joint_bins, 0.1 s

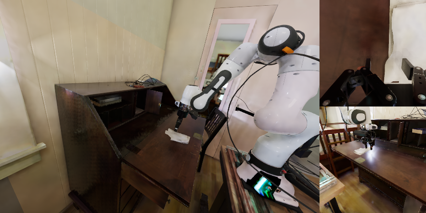R joints -63 15 41 -145 -19 162 -7, 458 -148 11, 9 1 -100, -5 100 0, 60. Camera 356 589 419, 32 -89 -33, -91 -39 16

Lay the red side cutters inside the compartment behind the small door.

119 120 139 127 142 123 118 174
